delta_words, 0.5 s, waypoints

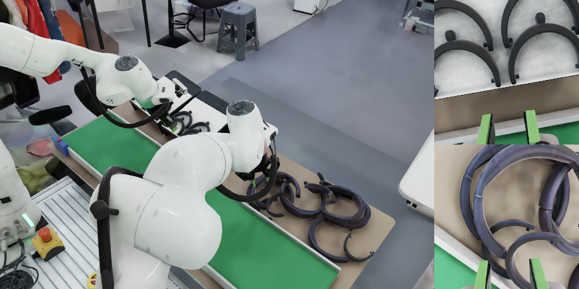R 137 909 826, 23 96 15, 97 -24 5, 31. L -171 905 1092, 29 92 26, 66 0 -75, 24. Camera 1051, 0 67 74, 100 0 0

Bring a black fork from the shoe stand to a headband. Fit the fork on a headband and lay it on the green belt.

R right 70 up 11 away 42 tipnear 18 ccw 4 open 1 L right 60 up 11 away 9 tipaway 6 ccw 29 tipright 2 open 1
